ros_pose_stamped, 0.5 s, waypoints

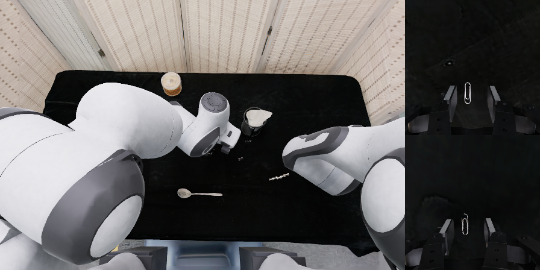R 343 -389 31, 0 0 -100, -99 -15 0, 34. L 442 -38 31, 0 0 -100, -88 47 0, 34. Camera 128 -13 849, 41 1 -91, 0 -100 -1
right_pose: {position: {x: 0.3432, y: -0.3888, z: 0.0315}, orientation: {x: -0.759, y: 0.651, z: -0.001, w: 0.002}}
right_gripper: {position: 0.0338}
left_pose: {position: {x: 0.4420, y: -0.0384, z: 0.0309}, orientation: {x: 0.515, y: -0.857, z: 0.003, w: 0.000}}
left_gripper: {position: 0.0343}

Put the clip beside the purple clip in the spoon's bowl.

right_pose: {position: {x: 0.3433, y: -0.3888, z: 0.0315}, orientation: {x: -0.759, y: 0.651, z: -0.001, w: 0.002}}
right_gripper: {position: 0.0342}
left_pose: {position: {x: 0.4545, y: -0.0412, z: 0.0205}, orientation: {x: 0.510, y: -0.860, z: 0.002, w: -0.001}}
left_gripper: {position: 0.0243}
